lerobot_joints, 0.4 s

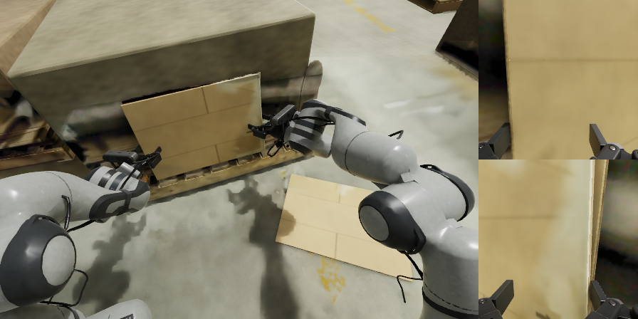R joints 17 36 7 -85 125 146 -136, 783 29 328, 63 77 -12, 77 -64 -6, 88. L joints 26 -4 -14 -142 -147 135 152, 633 454 327, 97 -19 -12, -18 -98 8, 88. Camera -15 7 1012, 64 9 -76, 5 -100 -7
{"right_j1.pos": 17.4, "right_j2.pos": 36.4, "right_j3.pos": 7.2, "right_j4.pos": -85.4, "right_j5.pos": 125.1, "right_j6.pos": 146.0, "right_j7.pos": -135.9, "right_grip.pos": 100, "left_j1.pos": 26.3, "left_j2.pos": -4.0, "left_j3.pos": -13.8, "left_j4.pos": -141.8, "left_j5.pos": -146.6, "left_j6.pos": 134.7, "left_j7.pos": 152.2, "left_grip.pos": 100}

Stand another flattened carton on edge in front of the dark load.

{"right_j1.pos": 18.2, "right_j2.pos": 38.9, "right_j3.pos": 7.4, "right_j4.pos": -82.6, "right_j5.pos": 124.0, "right_j6.pos": 145.9, "right_j7.pos": -135.0, "right_grip.pos": 100, "left_j1.pos": 26.1, "left_j2.pos": -1.4, "left_j3.pos": -14.0, "left_j4.pos": -140.8, "left_j5.pos": -146.5, "left_j6.pos": 132.5, "left_j7.pos": 153.7, "left_grip.pos": 100}
